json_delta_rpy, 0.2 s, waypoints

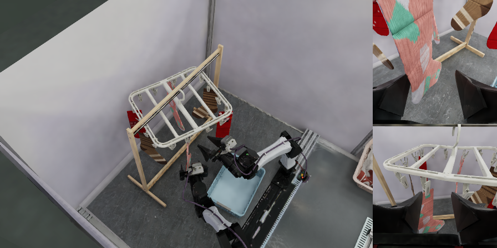R 331 34 456, 96 -14 23, -15 -99 1, 55. L 384 60 226, 75 -66 3, -66 -75 2, 81. Camera 0 612 1563, 33 -45 -83, -80 -59 0

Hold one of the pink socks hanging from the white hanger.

{"right": {"position": {"x": -1.1, "y": -1.9, "z": -6.1}, "rotation": {"roll": -0.3, "pitch": 0.5, "yaw": -0.4}}, "left": {"position": {"x": 6.1, "y": -0.9, "z": 6.7}, "rotation": {"roll": -1.0, "pitch": -2.0, "yaw": 1.9}, "grip": 0.62}}
